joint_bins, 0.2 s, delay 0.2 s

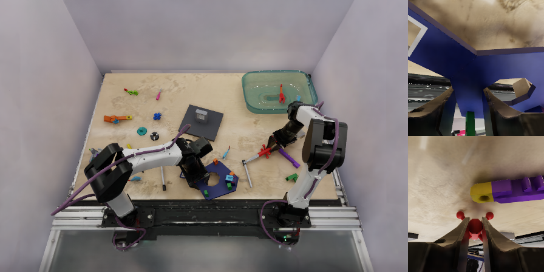R joints -9 110 71 -59 -11 51, 291 -288 27, -11 21 -97, -87 -49 0, 18. L joints -55 95 58 -46 9 -83, 124 20 48, -6 -20 -98, 46 -87 14, 34. Camera -155 12 954, 48 0 -87, 0 -100 0

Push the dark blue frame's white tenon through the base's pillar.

130 134 139 124 128 129 0 128 128 128 128 128 128 0
